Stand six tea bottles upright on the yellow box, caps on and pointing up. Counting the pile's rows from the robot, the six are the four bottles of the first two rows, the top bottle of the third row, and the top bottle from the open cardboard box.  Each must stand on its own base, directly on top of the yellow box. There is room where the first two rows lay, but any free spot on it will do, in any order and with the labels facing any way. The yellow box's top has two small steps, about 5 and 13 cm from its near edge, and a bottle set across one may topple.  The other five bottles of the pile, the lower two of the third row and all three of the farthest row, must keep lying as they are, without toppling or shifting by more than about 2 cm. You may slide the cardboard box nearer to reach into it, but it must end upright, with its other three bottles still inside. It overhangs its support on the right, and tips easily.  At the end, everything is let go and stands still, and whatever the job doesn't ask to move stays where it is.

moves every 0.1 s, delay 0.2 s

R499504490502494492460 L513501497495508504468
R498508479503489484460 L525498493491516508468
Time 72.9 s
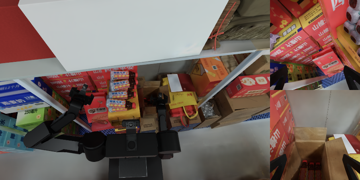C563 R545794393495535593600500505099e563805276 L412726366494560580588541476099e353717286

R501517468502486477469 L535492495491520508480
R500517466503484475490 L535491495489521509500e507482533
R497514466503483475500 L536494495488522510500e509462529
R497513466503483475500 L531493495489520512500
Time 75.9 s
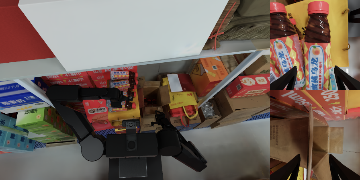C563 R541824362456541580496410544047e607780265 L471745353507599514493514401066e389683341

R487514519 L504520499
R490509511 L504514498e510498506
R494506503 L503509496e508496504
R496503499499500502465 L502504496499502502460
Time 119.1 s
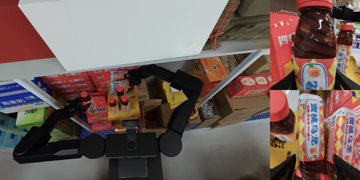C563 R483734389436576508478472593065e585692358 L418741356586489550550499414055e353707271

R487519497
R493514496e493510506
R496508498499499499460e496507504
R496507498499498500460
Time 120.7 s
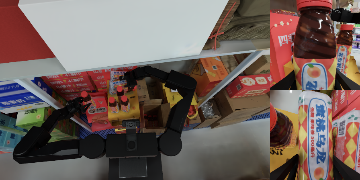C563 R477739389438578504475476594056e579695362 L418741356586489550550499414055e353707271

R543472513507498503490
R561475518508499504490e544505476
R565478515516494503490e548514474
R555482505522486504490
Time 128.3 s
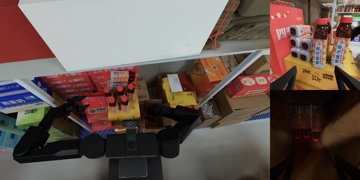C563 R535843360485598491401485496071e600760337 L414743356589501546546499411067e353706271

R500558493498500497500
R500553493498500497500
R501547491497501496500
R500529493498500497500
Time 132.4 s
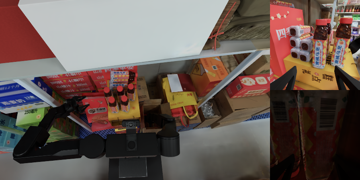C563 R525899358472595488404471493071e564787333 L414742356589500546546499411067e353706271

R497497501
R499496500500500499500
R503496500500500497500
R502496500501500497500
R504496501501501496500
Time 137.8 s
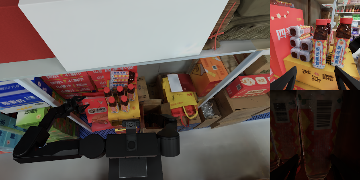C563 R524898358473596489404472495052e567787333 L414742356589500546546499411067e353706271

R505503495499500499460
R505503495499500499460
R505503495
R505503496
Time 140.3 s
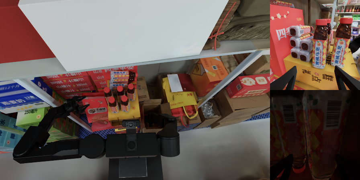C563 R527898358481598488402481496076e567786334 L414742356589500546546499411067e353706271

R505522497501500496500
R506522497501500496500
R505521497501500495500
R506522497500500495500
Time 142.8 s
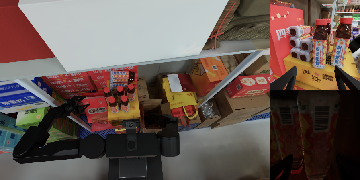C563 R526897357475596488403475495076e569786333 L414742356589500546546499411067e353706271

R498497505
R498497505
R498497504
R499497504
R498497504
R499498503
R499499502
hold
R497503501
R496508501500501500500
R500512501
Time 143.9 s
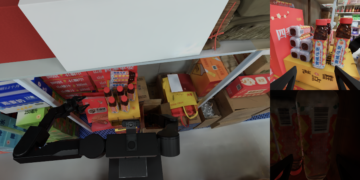C563 R526897357474596488404473495076e569786333 L414742356589500546546499411067e353706271

R498513500
R498512500
R501513499
R500513498
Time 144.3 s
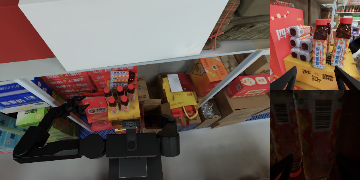C563 R526900358473596489404473496076e565787333 L414742356589500546546499411067e353706271

R501513496
R502509496
R501506495
R501504494
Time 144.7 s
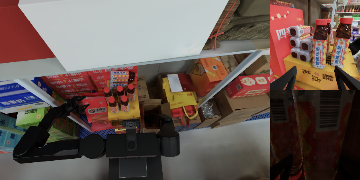C563 R525903359473596489404473496076e559789333 L414742356589500546546499411067e353706271

R501504494
R500504495
R500504494
R500503494
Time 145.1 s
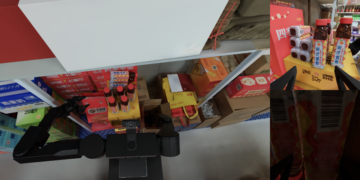C563 R526903359473596489404473496076e558789333 L414742356589500546546499411067e353706271

R500502496
R500501498
hold
hold
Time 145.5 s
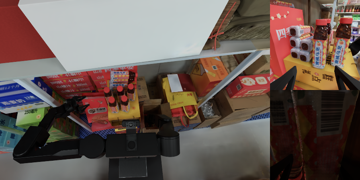C563 R526904358473596489404473497076e558789333 L414742356589500546546499411067e353706271

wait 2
R500500500500500500460
R500500500500500500460
R504500500499500499460
R505500500500500499460
R505501500500500499460
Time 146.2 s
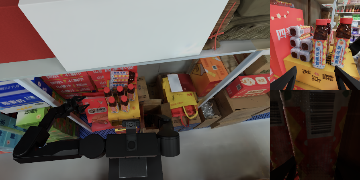C563 R524904358473596489404472496059e557789333 L414742356589500546546499411067e353706271

R502500500500500499460
hold
hold
R501494502500499498490
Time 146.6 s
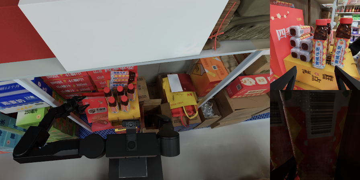C563 R524904358473596489404472496058e557789333 L414742356589500546546499411067e353706271

R503488504500499496490
R504477505
R502468505
R498463502500498502490
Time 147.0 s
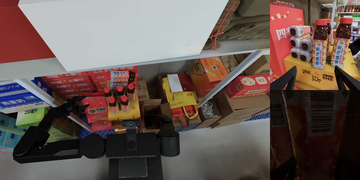C563 R525902358478597489403478498058e561788333 L414742356589500546546499411067e353706271

R493461503500498503490
R488457503500497504490
R486454504501497505490
R484442507502497505490
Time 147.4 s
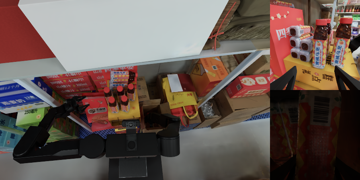C563 R530892357482598488402482499057e575784333 L414742356589500546546499411067e353706271

R486433510502498504490
R485426512503498505490
R485425511503498505490
R485425509502497506490
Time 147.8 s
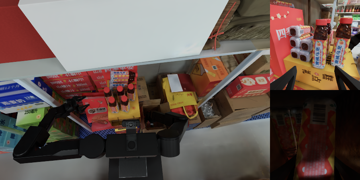C563 R530875355484598487401484498056e586777334 L414742356589500546546499411067e353706271

R486425511503497505490
R489425511503498504490
R489425511504498505490
R490425510504498505490
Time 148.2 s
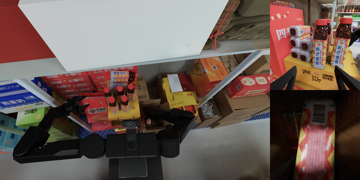C563 R530852355485598486401485498056e595766336 L414742356589500546546499411067e353706271

R491425509504498504490e514461514
R492426508509492508490e520458507
R493427507515485511490
R498434500518481512490
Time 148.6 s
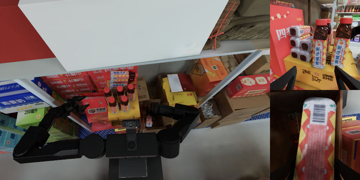C563 R529828357483598487402482497056e601754339 L414742356589500546546499411067e353706271

R497438499521479513490
R497440499522479513490
R498440498522480513490
R499439500522480514490
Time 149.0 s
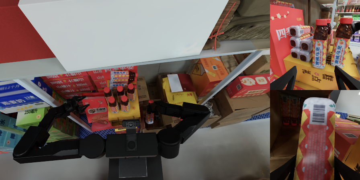C563 R528807357468595502410470468055e612741335 L414742356589500546546499411067e353706271

R499437502523480514490
R501435504523482513490
R500434503523482513490
R499430502523482513490
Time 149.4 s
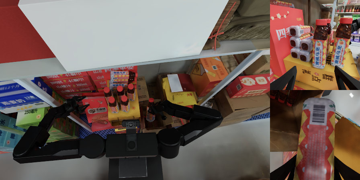C563 R528788355448585512431466436055e623729323 L414742356589500546546499411067e353706271

R500429502523482513490
R500427503523483513490
R501429505521485512490
R492433506520486512490
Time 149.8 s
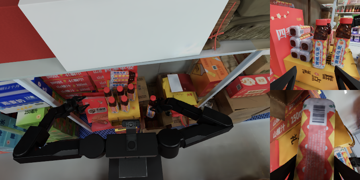C563 R528765353429569514459475412055e629719311 L414742356589500546546499411067e353706271

R482435506520486512490
R464454504515488510490
R448470503511491508490
R446483497508491506490
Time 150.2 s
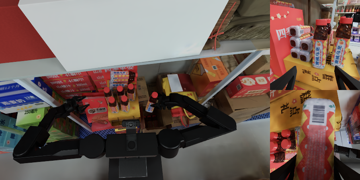C563 R525745354418555514478491403055e630716309 L414742356589500546546499411067e353706271

R453485491507492505490e479520543
R474488492505495503490e488512523
R487487494504496503490
R497490494502498502490
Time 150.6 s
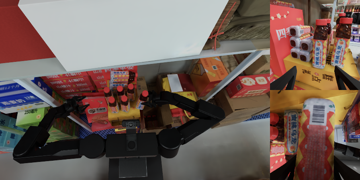C563 R508742356414550512485497401055e623722325 L414742356589500546546499411067e353706271

R499490496502499502490
R498490496503498502490
R498490496503498502490
R499493497
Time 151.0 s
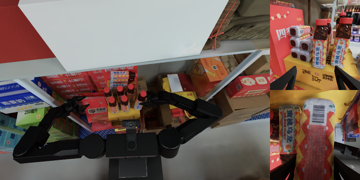C563 R506741355414549510487498401055e621724327 L414742356589500546546499411067e353706271

R500496498
R500497499
hold
hold
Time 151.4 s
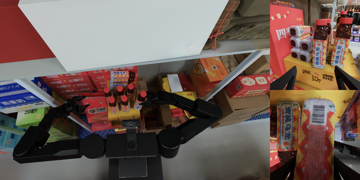C563 R506740354413548510488499401055e621723327 L414742356589500546546499411067e353706271

hold
R495501500501502497490
R490504500502503493490
R485505497503501491490
R478505495504499491490
R478506495504500490490
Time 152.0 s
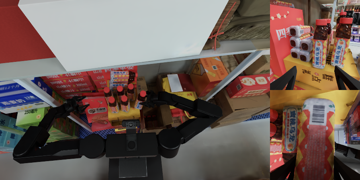C563 R505741355417553515482500402055e620723329 L414742356589500546546499411067e353706271

R480505496504500490490
R485509495504499493490
R489513496502499496490
R495517497
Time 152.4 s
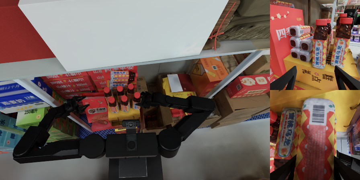C563 R499743355425563520480507402055e613723339 L414742356589500546546499411067e353706271

R496518498
R496513497
R497509498
R497504499500499500518
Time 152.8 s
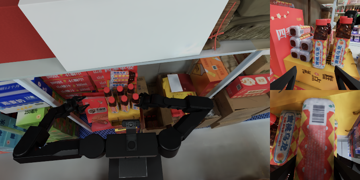C563 R498747355426564522479509403055e611724341 L414742356589500546546499411067e353706271

R497503499501499500518
R498503500501499499516
R499505499
R498505499
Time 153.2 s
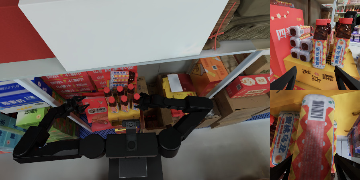C563 R498747355425563522479510403070e611725341 L414742356589500546546499411067e353706271

R498503500
R499503500
R500503500
hold
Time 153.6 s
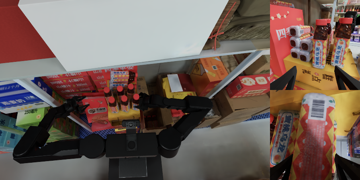C563 R497748354425563522480510402071e611725341 L414742356589500546546499411067e353706271

R512490496
R524479492
R536469492
R540464494502503501500
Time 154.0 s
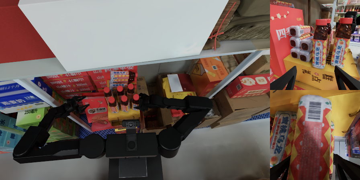C563 R498747352426564518483508402071e612724340 L414742356589500546546499411067e353706271

R533467494503502501500
R529472494503502500500
R517483497
R508491502502503501500e505500490
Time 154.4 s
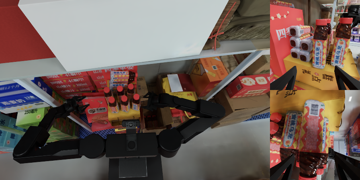C563 R511736349425564518483508402071e623716326 L414742356589500546546499411067e353706271

R502496501
R502497500
R502500499
hold
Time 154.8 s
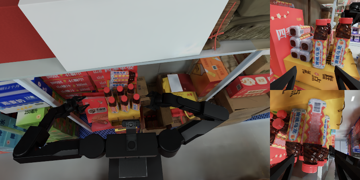C563 R514733349426563521481510402071e625715321 L414742356589500546546499411067e353706271

hold
hold
hold
hold
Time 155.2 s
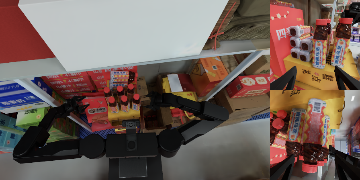C563 R514732349425563521481510402071e625715321 L414742356589500546546499411067e353706271

hold
hold
hold
hold
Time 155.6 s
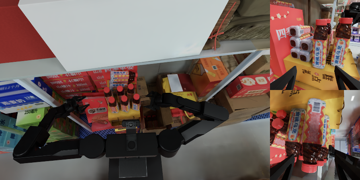C563 R514732349425563521481510402071e625715321 L414742356589500546546499411067e353706271

hold
hold
hold
hold
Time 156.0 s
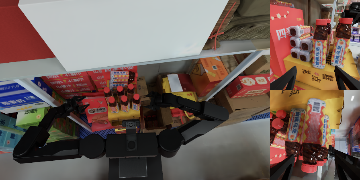C563 R514732349425563521481510402071e625715321 L414742356589500546546499411067e353706271

hold
hold
hold
hold
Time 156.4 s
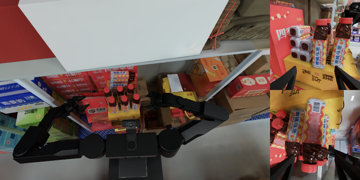C563 R514732349425563521481510402071e625715321 L414742356589500546546499411067e353706271

done
